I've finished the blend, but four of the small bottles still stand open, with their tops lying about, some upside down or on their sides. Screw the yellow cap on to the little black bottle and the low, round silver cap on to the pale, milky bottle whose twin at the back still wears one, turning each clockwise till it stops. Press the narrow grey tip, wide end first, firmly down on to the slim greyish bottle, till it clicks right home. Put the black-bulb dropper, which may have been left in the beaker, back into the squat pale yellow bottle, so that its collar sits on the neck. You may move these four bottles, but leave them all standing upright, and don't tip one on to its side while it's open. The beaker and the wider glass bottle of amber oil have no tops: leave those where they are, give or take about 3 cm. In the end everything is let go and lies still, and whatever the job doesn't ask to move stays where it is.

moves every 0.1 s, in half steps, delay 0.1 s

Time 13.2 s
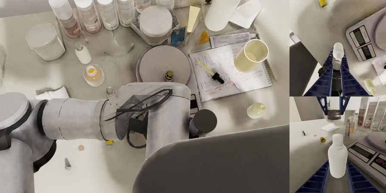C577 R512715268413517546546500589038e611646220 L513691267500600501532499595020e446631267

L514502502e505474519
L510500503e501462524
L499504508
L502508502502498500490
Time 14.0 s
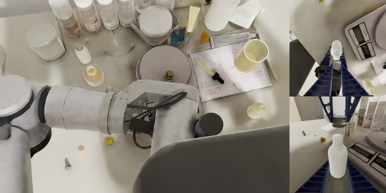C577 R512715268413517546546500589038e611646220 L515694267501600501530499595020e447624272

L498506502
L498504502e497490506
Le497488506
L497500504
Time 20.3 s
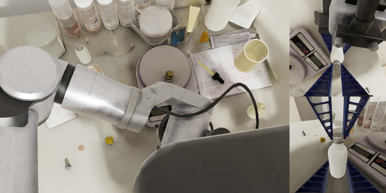C577 R512715268413517546547500589041e611646220 L514700268500600499466499406022e457607279

R500500500500500500520 L500500500500500500513
R498496500
R498496500
R498496500
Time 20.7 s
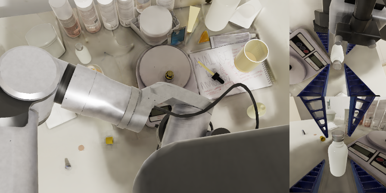C577 R513716268413518546547500589061e612645219 L513700268500600499466499406035e456607279

R498496502
R524484489 L488482502500498500500
R548472477 L475466507500496500500
R539480481 L483472506
R529472506499506508500 L469502508500494498500
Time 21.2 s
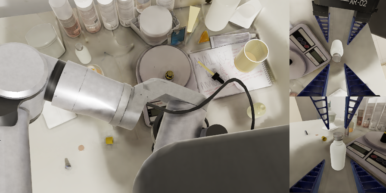C577 R519712264413518545546501589061e616641218 L510696269500600499468499405035e452605279

R539460526498512514500 L446522510500490498500
R546462529496514514500 L434532511500490500500
R537462538498514516500 L437532503498490500500
R530464547499516518500 L436532499496488499500
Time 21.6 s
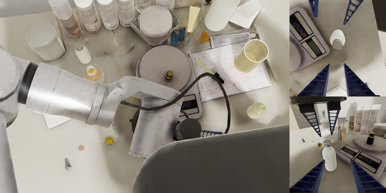C577 R527704270416509553554508584061e619638217 L498701272501600500475500403035e441606276

R529468551499518518500 L438532495498488500500e437522473
R522472556500518516477 L437532489498486500500e438526469
R516474561502516516477 L438532481496484497500
R513474563503516519488 L440532483496484497500
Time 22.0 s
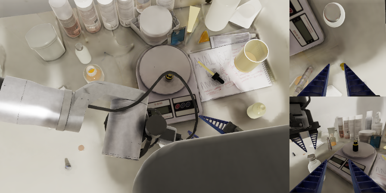C577 R531697281422498563562516577040e618639217 L485708271502600500485500401035e429609271

R514472557502516516500 L446526484496484499500
R512470544502514514500 L457518488498484502500
R507470533502512512500 L469514490498488502500
R507478525501510510500 L475512490498490500500
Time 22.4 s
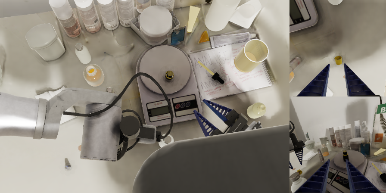C577 R534692291430490570568521571039e616641217 L476712269502600498495498400035e421610266

R504486517501506506500 L483508494500494500500e480510483
R502486512501506506500 L492500497500494500500
R505484511499506506500 L500496500500494500500
R505484509499504506500 L498496502502494502500
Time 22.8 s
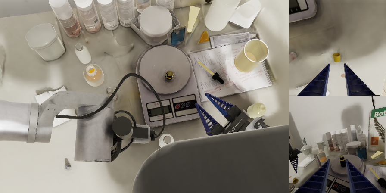C577 R534689294434486573570524568039e615642217 L473712269501600499500499400035e419611264

R503486508501504504500 L500496498
R505488509 L502496498500496500500
R503488508499504504500 L502496500500496502500
R503488508499504504500 L500496502500496502500
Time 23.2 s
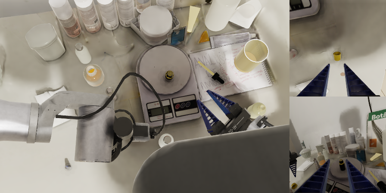C577 R535686295435484575570526566039e615641216 L473712269500600499504499400035e419611264

R503492507 L502496502
R501496504
hold
hold
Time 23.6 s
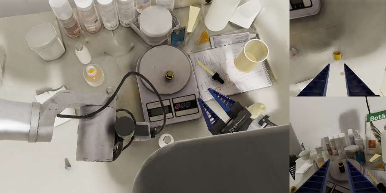C577 R535685296436484575571526565039e615641216 L473711269499600499505499400035e419611264

hold
L500514500500496500500
L500528500
L499524496
L499520496500498500500
L501522496
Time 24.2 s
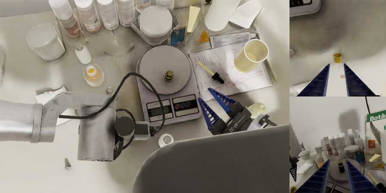C577 R536685296436484575571526565039e615641216 L473715270500600500507500400035e420613264

L501516494
L501512496
L500514498
L501512496
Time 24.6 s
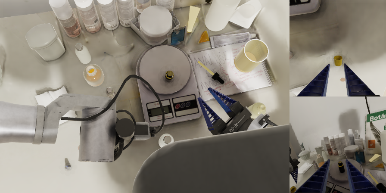C577 R536685296436484575571526565039e615641216 L473718269500600500507500400035e420615264

L501510496
L501512496
L501512496
L501512496
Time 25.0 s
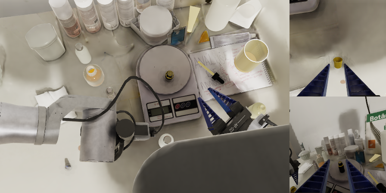C577 R536685296436484575571526565039e615641216 L473720269500600500508500400035e421616263

L501512496e499516492
L501512496e499518492
L502508498500500500465
L502504500500500500465
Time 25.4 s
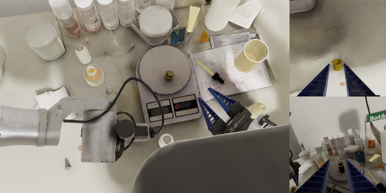C577 R536685296436484575571526565039e615641216 L473722269499600500507500400021e421618263

L500502498500500500480
L500502498498500500480
L500502498498500500480
hold
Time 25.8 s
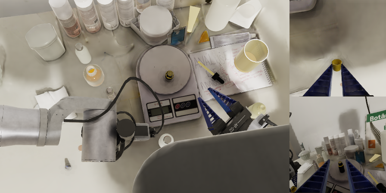C577 R536685296436484575571526565039e615641216 L473722269499600499507499400020e421618263

hold
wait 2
L514482514497494495490
L526460528495488493490
L541464552495482489490
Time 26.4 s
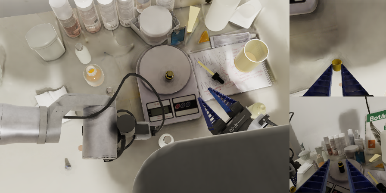C577 R536685296436484575571526565039e615641216 L476718271502600496512496401020e422617264

L547480555494480487490
L547486555494480487490
L549484553492480489490
L551484554492478487490
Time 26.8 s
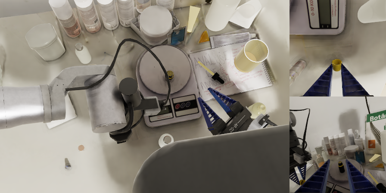C577 R536685296436484575571526565039e615641216 L485715281512599491526488404020e425617266

L549482551494478487490e523514507
L548480549492476487490
L552478544490474482490
L536482533494482487490
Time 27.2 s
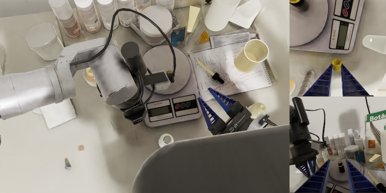C577 R536685296436484575571526565039e615641216 L496711290524596488540479411020e430618268

L534482529494480485490
L544476533493472481490
L549470537491468479490
L550466535491468479490
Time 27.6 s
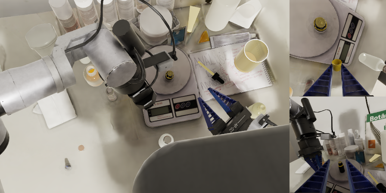C577 R536685296436484575571526565039e615641216 L505706297538592489552468421020e431620268

L548466535493468479490
L550466533493468479490e505520493
L550466531491468479490e507522493
L550464533491468479490
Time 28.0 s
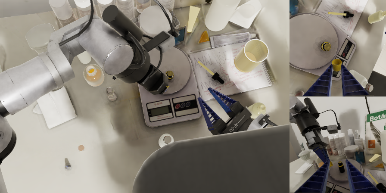C577 R536685296436484575571526565039e615641216 L515699304554584495564455437020e432623267

L544464531491468479490
L543464526491470479490
L530474514491470479490
L519480507493470479490
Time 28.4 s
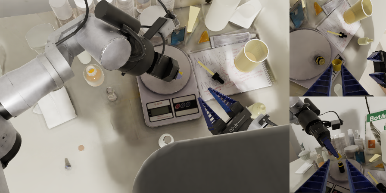C577 R536685296436484575571526565039e615641216 L524692309566575504569441457020e431625265

L510486503493470481490
L512482502493470479490
R485506506499510510500 L512482502493470479490e477530462
R472512510497518520500 L510484501491470479490e481532461
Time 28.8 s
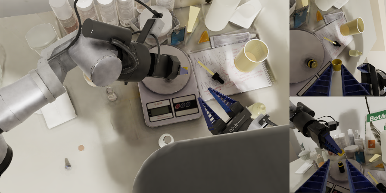C577 R534685297439482577572529563039e613643215 L526690310574565517567430477020e426630259

R481512505498510514500 L508488499494482487490
R492506513495508507500 L504490499497486492490
R493500523491510509500 L508486503498482488490
R491496523492510511500 L506490499496484487490
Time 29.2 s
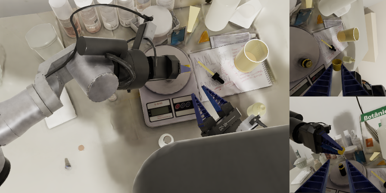C577 R531687300448481583574538555039e606648213 L527688311577559526563423489020e424633254

R496498516495508507500 L504492499497490492490
R498498512495508505500 L504490501497488492490
R498496512495508505500 L504490503495486491490
R498496512493508505500 L504490501497486492490
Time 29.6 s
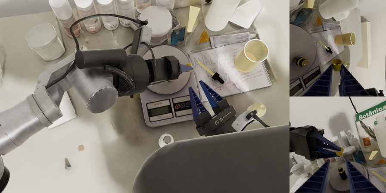C577 R530686303454481587575544549039e603650211 L528687311577555532559419498020e423636251

R498496512493508507500 L506488503497486490490
R499496506497506506500 L507492497497494493490
R502496500495506503500 L504492499497492493490
R504494499491510505500 L506488503497486490490
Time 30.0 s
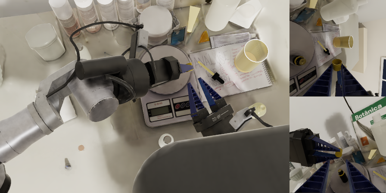C577 R530686304459484590576548543039e601650209 L528685312577552537554416504020e422639248

R502494498495506503500 L506492499499492492490
L504494499
L502496500
L502496498
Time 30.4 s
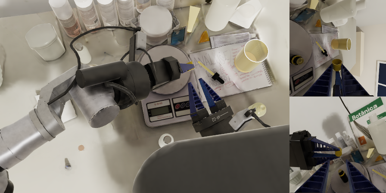C577 R530685304462485591576551540039e600650206 L529684311577549540551414506020e423640246

L502496498
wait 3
R494498511
R491496523
R490494525
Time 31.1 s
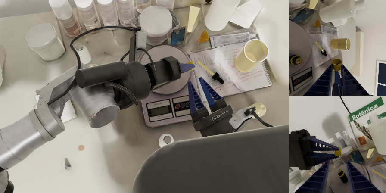C577 R530685306462485591576550540039e600650207 L529684311577549540551414506020e423641245

R493494521
R494496515
R492494513
R492496511
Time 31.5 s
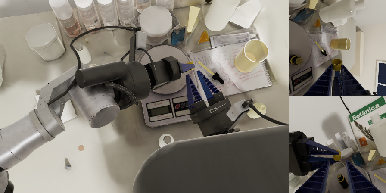C577 R529684309462485591576550540039e598651209 L529684311577549540551414506020e423641245

R495496509
R495496509
R495498509
R495498509
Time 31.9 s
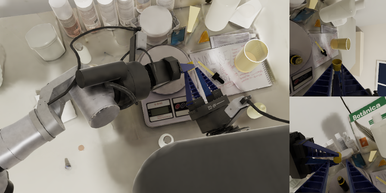C577 R528683311462485591576550540039e598652210 L529684311577549540551414506020e423641245

R497498508
R497498504500502500461
R498498502500502500461
R498500500500500502477
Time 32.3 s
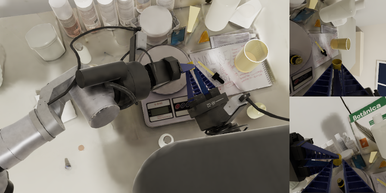C577 R527683312462485591577550540021e597652210 L529684311577549540551414506020e423641245

R500500500498500502480
R498500500498500500480
R500500500500500500480
hold
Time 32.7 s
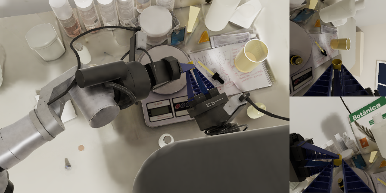C577 R527683312462485591577551540021e597652210 L529684311577549540551414506020e423641245

hold
hold
hold
L500500500500500500517
L500500500500500500517
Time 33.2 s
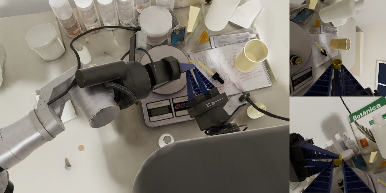C577 R527683312462485591576551540021e597653210 L529684311577549540551414506022e423641245

L500500500500500500513
hold
hold
hold
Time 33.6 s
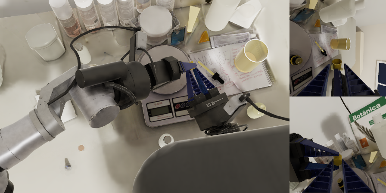C577 R527683312462485591576551540021e598652210 L529684311577549540551414506036e422640245

hold
R508504489495496495490 L481496491503498507511
R518510476489492492490 L464492483506496513511
R524510489482488485490 L462504482511494522506
R519510507474484482490 L468516483516494529500
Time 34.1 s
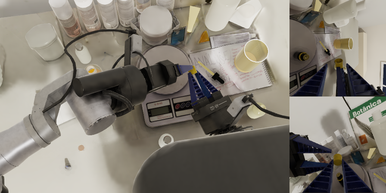C577 R530687309456497590577549540021e602649208 L523685309571555545560420504046e421642241

R518500517477484480490 L474520482518494529500
R516500514477482480490 L476518482518494529500
R516500512475482480490 L475520480516494531500
R516496514477484480490 L477520480516492531500
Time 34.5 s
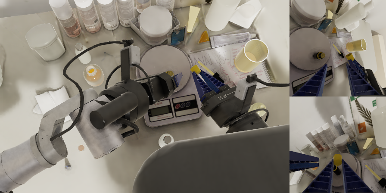C577 R533689311445522581579546541021e606645205 L517689306554563556577436497046e422646235

R510490512479488479490 L477522480516492529500
R507490507479488475490 L477524479516494529500
R505486507479488475490 L480524483519500525500
R503484508480488473490 L488522486521506521500
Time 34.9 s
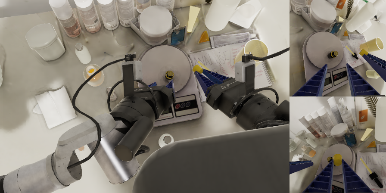C577 R534690311443546568582539542021e601649206 L512694303538564567589454493046e425650230

R499484506480488473490 L489524490524512518500
R495482505482488473490 L491524491526518514500
R495482503482486473490 L485526494528518514500e484500455
R493484503480486473490 L487528494526518514500e488502454
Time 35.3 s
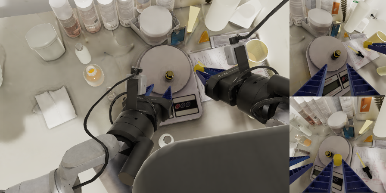C577 R534688311450568554586529543021e600653223 L510697302540552575591468474046e424651223

R494488501480486473490 L487528494522514513500
R494490501480486473490 L488524496521512511500
R494494499478486473490 L492520497519512509500
R494494499480486473490 L492518501519512509500
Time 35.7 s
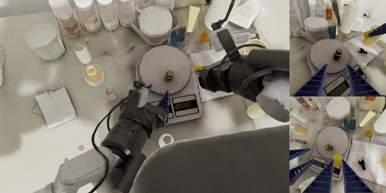C577 R534687311461585536586519547021e598651246 L509700302545542578589480459046e423652215

R496498499480486471490e491458608 L493512505523514505500
R496500497480486471490e489448606 L493510505528516504500
R502500498480486469490 L493512505528516504500
R498500498478486471490 L497506510524514501500
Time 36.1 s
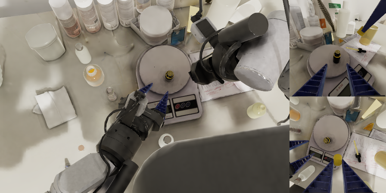C577 R534686310479596519584508553021e594643266 L510700303555526579583492445046e429654206

R494500499488492484490 L487516504512506504500
R504502503490494482490 L479522503508502503500e614520423
R501504494481490475490e481434566 L489512505514506502500e608516451
R502500500485490476490e473434561 L483508506506498499500
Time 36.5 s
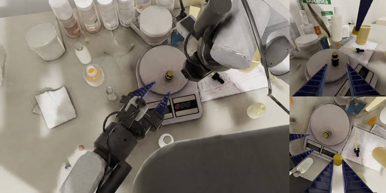C577 R533687308492600505581504558021e589634278 L511701304561518577579500438046e444658193

R504500503489492480490 L488510502
R502502500493496489490 L496504499
L498504500
hold
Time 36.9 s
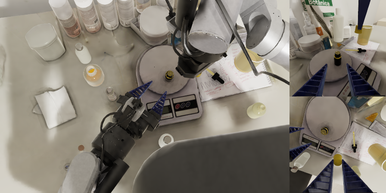C577 R533687309501600500580499560021e585627285 L509702304560518578579500439046e449659191

L498504500
hold
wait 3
R474504500498486498490 L512510514
R445508502499472496490 L524518530
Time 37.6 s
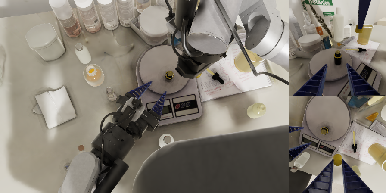C577 R531687309502600500577499564021e583627286 L510703305560519578579500439046e450659193

R443512506501468496490 L526516532
R456516510500472498490e464468523 L518514527
R477512507500486498490e487462520 L510508516e492504525
R490510511502486498490 L508504513e486502524
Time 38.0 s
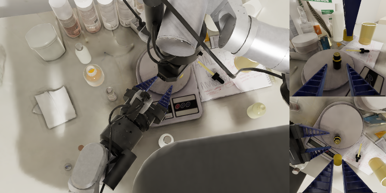C577 R521690310503600500563498577021e574624289 L514706310559518579580500440046e454661198

R482514510500480500490 L512510512
R485510506500488500490 L509504509
R489508507500488502490e500472512 L505502509
R489510508499482504490e504468515 L507504511
